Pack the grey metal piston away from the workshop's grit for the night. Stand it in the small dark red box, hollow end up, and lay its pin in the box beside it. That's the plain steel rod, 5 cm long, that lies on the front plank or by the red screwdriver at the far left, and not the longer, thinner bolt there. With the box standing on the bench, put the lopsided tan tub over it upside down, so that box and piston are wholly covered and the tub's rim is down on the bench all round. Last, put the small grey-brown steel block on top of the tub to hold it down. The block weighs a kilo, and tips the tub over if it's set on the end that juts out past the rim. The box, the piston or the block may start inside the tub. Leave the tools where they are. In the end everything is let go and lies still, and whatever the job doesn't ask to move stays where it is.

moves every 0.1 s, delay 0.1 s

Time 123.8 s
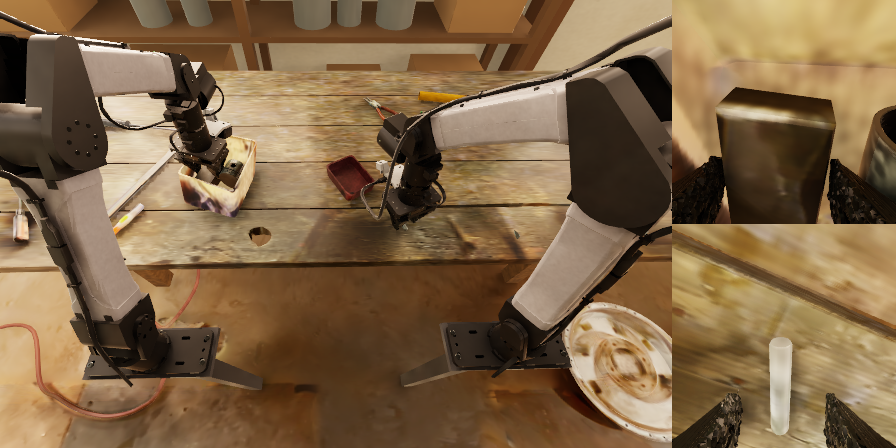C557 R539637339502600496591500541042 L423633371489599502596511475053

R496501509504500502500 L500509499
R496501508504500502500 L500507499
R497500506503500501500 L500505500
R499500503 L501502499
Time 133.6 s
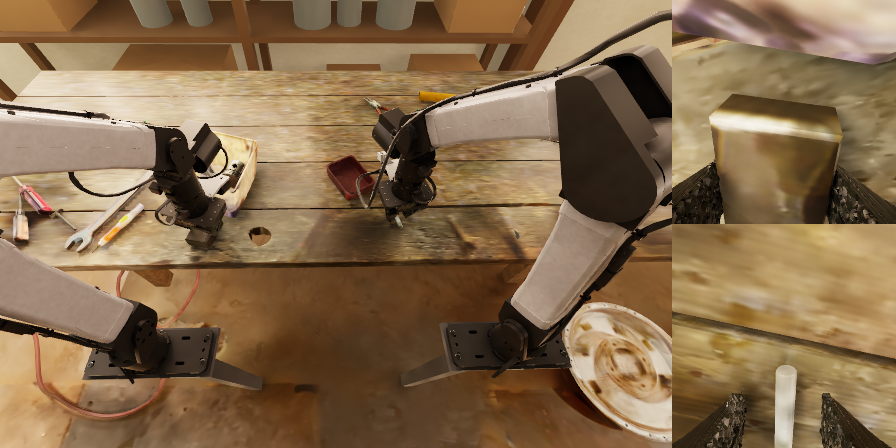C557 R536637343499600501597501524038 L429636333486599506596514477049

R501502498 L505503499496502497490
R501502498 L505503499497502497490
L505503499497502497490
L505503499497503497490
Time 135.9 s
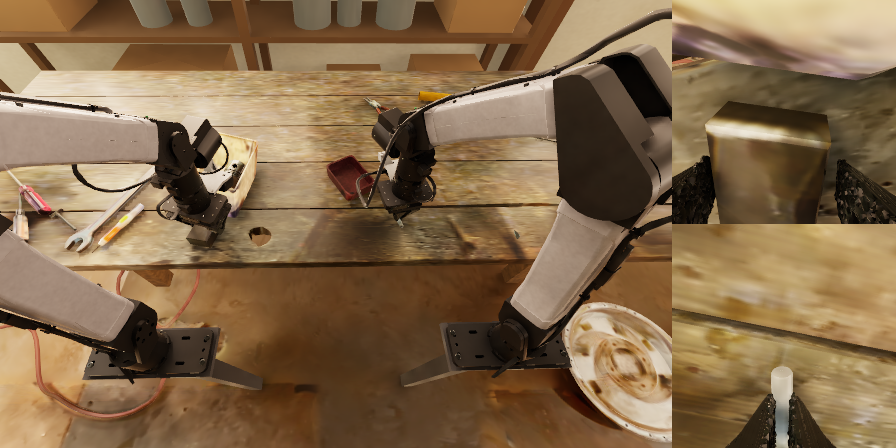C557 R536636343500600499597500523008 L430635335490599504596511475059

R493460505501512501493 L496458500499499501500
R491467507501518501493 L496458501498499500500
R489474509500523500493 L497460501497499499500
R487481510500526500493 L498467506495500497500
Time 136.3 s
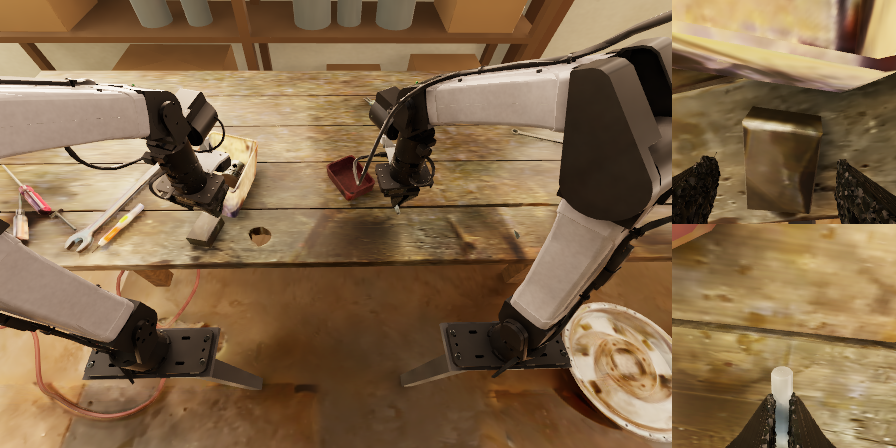C557 R533628347499600500599501510008 L431624340490599506596511475059

R486488510498528500493 L499474509493500495500
R485492508498528499493 L500482514491500494500
R484492509498529500493 L502489515489501493500
R483490509499529500493 L503491516489501492505
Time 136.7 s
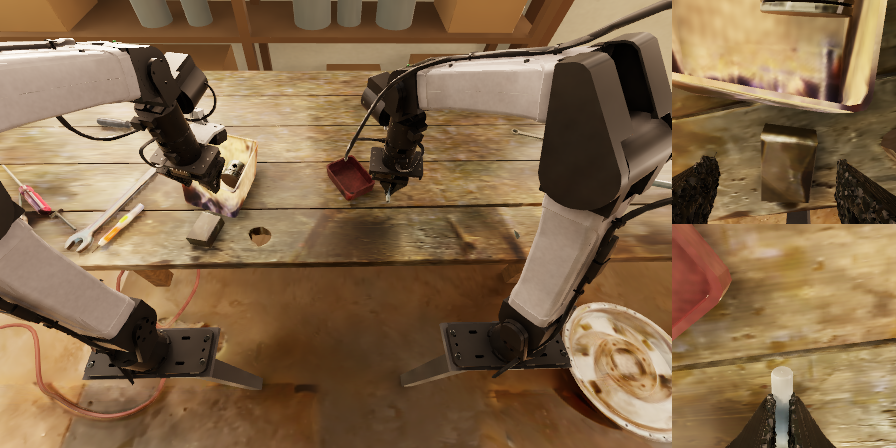C557 R529625353499600501598501480008 L432615349496600505597505475059

R483490510499529500493 L504491517490501491505
R483490510498529500493 L505492517490501491500
R483490509498529499493 L505494517490501491500
R484491508498529499493 L506498517490501491500
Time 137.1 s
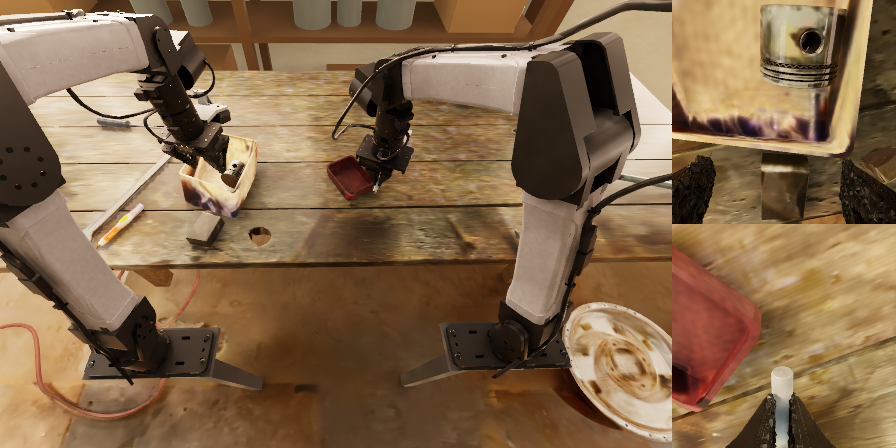C557 R524624358499600501590502456008 L434613359504600501597496474064

R485491506498528499493 L505500516490501491500
R490492502498521499493 L503500506491501493500
R491492501498519499493 L503501503491501493505
R492492501498517499493 L503501501491501494505
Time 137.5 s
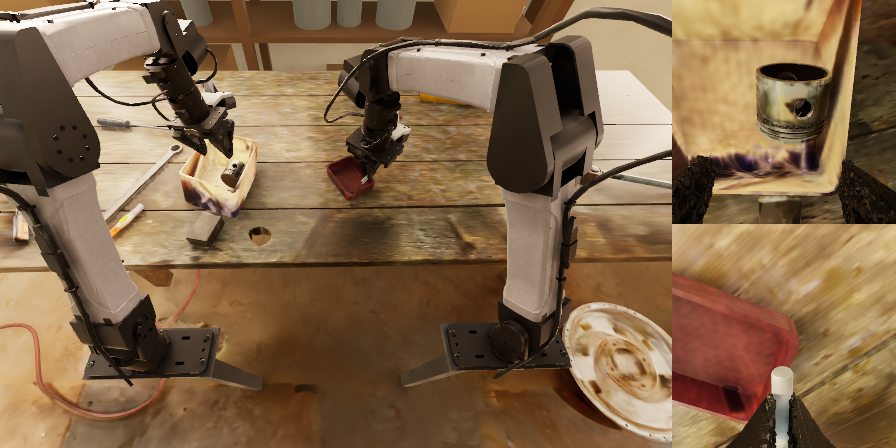C557 R519623362499600501574502433008 L436614368512599496596487473066

R490492502498516499493 L503501505492500494500
R492493500498513499493 L501502501492500495500
R493494498498512499493 L500502497492500496500
R494494497498510499493 L500501496493500496500
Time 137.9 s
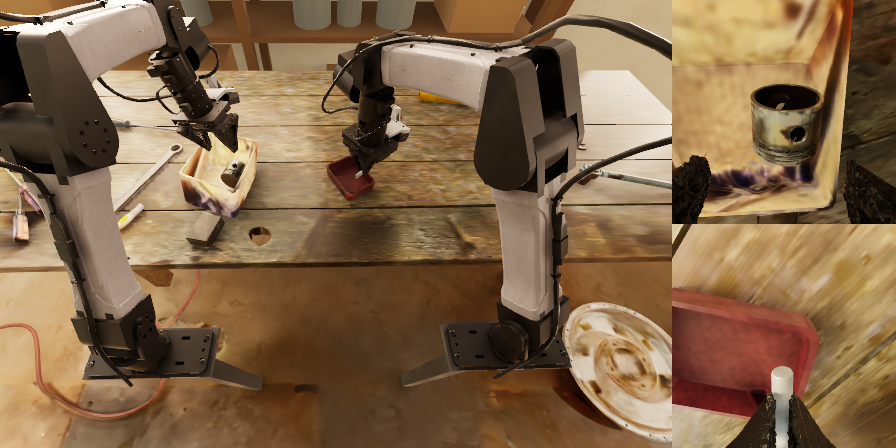C557 R517622365499600501563502423008 L437614373516598494595483473068

R494494498498510499493 L500502497493500497500
R493494499498509499493 L500502497493499497500
R494495498498507499493 L499502496493499497500
R495495496498507499493 L499502495493499497500
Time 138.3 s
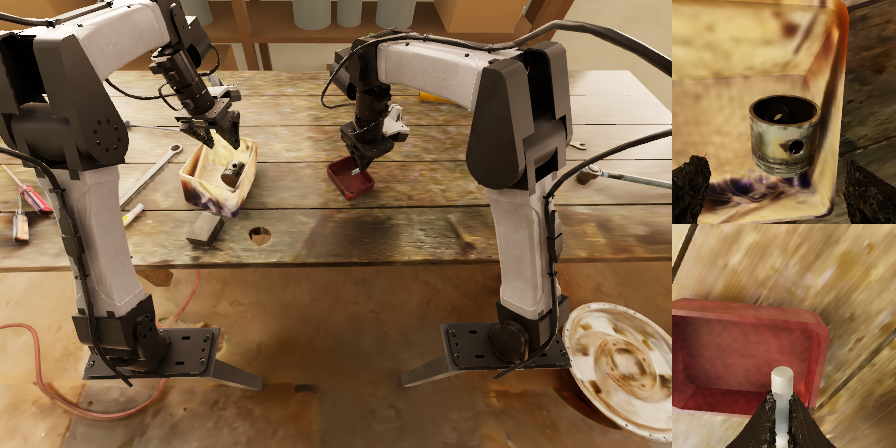C557 R516622366498600501556502417008 L438615375518598493594481473068

R495495496498506499493 L499502495493499497500
R496494495498504499493 L499502493494500497500
R496495495 L499502491494500498500
R498496493 L498501489494500499500
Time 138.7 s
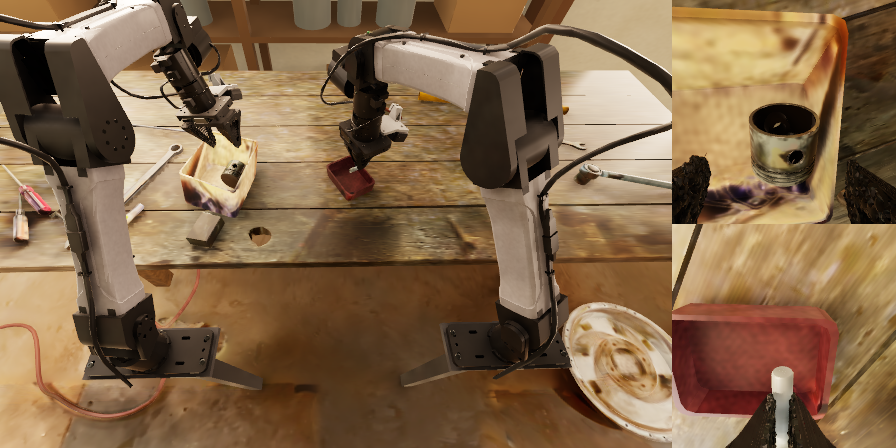C557 R515622367499600501551502414008 L438615377520598492594479473068

R497496493 L498501490494499499500
R497496494 L498501490494499499500
R497496494 L498501490494499499500
R498496495 L498501492495499499500
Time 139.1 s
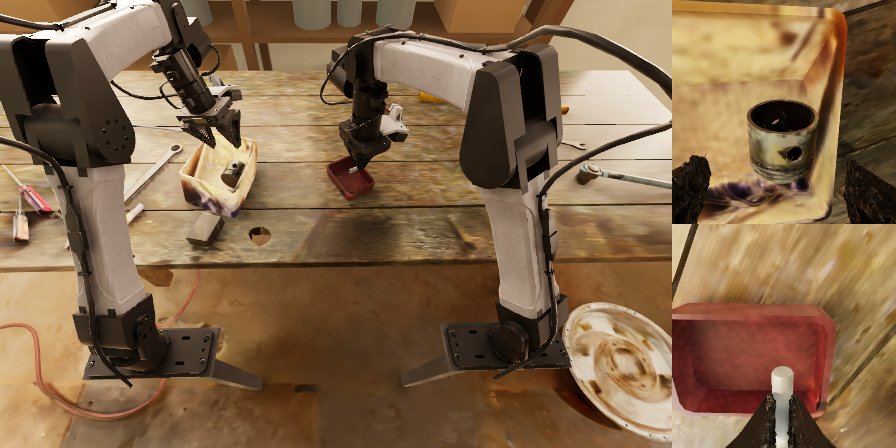C557 R514621367499600501550501413008 L438615376520597491594478473068

R499497496 L499500494497499499500
R501499498 L499500497
hold
hold
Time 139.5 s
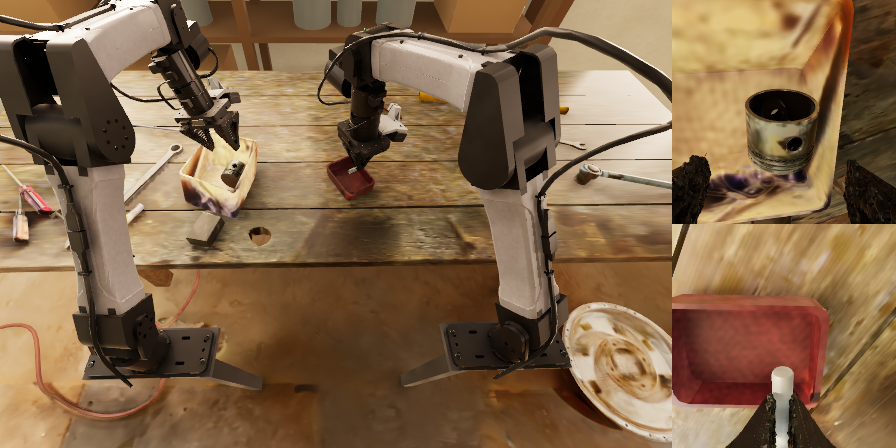C557 R514620365500600499551500414008 L437616374521597487594476475068

hold
L500503499499501500500
L500507499
L500516497497501501500
L501526496495501502500
R500501500 L501533495494502502500
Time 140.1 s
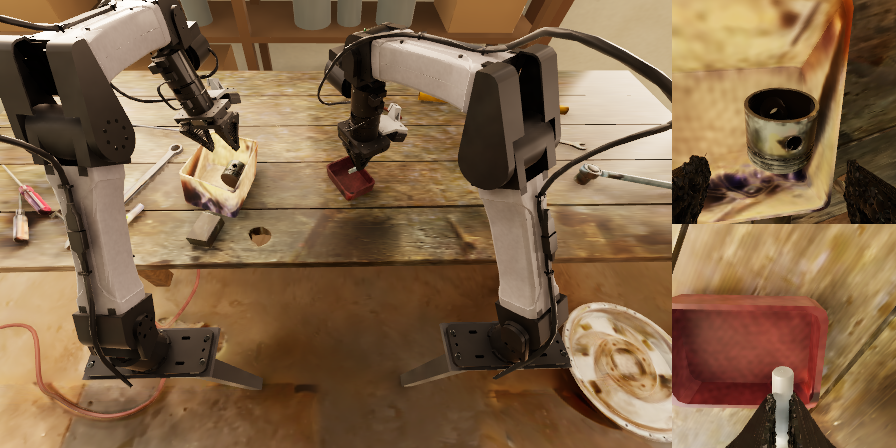C557 R514620365500600499551500414008 L437616374521597486594476475068

R500502500 L502536497495502502500
R500504500 L502529502498502502500
R500506500 L501522505501502502500
R499510500 L497514508503502502500
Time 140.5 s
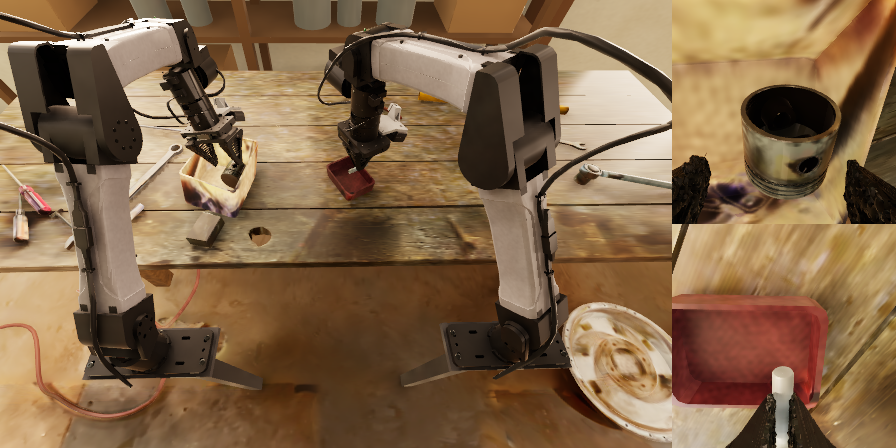C557 R514620365500600499551500414008 L437625371521595478594474477068

R499514500 L493510508503502502500
R499518501 L489507508502502502500
R497519503 L485505509502501502500
R496521504 L487502509502501503500
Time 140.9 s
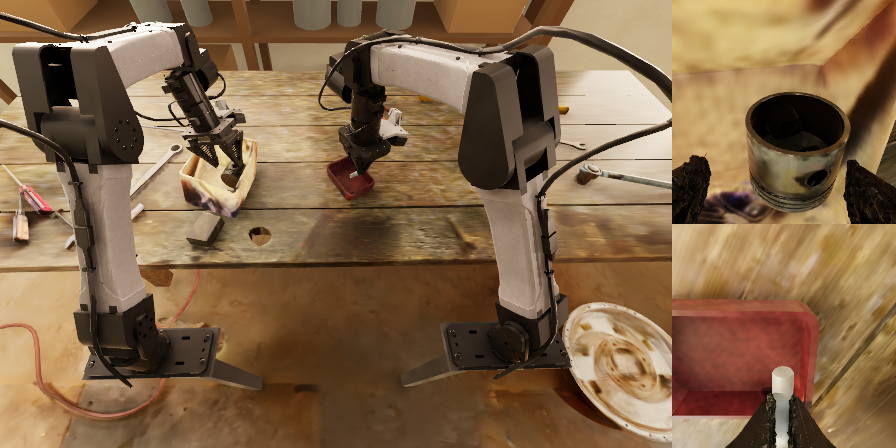C557 R515623364501600497551497414008 L436626372521595478593474476068

R495521505503500502493 L491498506502501503500
R495522505503500502493 L500500502501501503500
R495521506503500502493 L506502498499501503500
R495520506503500502493 L509505497498502503500
